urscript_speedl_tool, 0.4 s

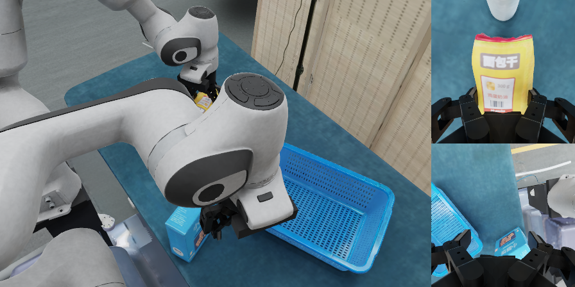R 47 615 315, 1 100 0, -93 1 -36, 85. L -35 860 880, 0 100 0, -90 0 43, 62. Camera 947, 0 77 64, 100 0 0

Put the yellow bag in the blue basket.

speedl(in_tool([0.000, 0.000, 0.000, 0.00, 0.00, 0.00]), a=5) # right
rq_move(0) # right
speedl(in_tool([-0.001, 0.000, -0.028, -0.01, 0.00, 0.00]), a=5) # left
rq_move(190) # left
